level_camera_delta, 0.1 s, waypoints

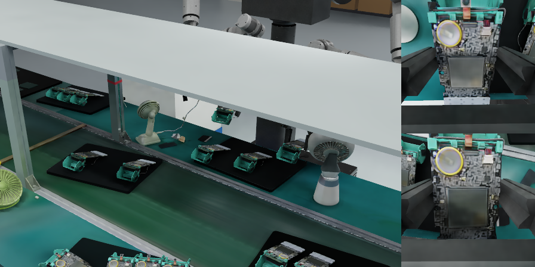R 108 770 1806, -35 83 -43, -87 -11 48, 65. L 342 805 1584, -13 98 -16, -79 0 61, 65. Camera 934, 0 43 90, 100 0 0

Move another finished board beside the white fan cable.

R536535482497495502490 L500500499500500500490
